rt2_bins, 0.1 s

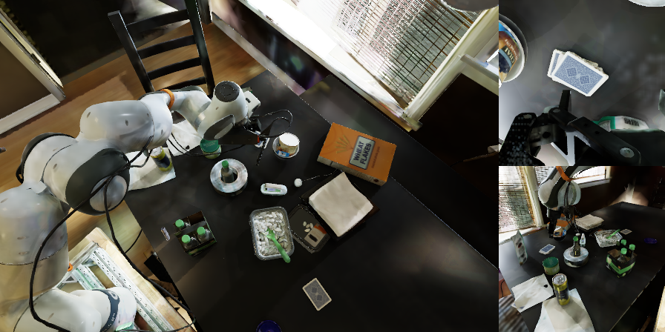R 744 104 163, 25 9 -96, -62 78 -8, 88. Camera 311 -319 1065, 33 30 -89, 65 -76 -1

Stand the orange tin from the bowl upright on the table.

0 133 119 130 131 125 119 0
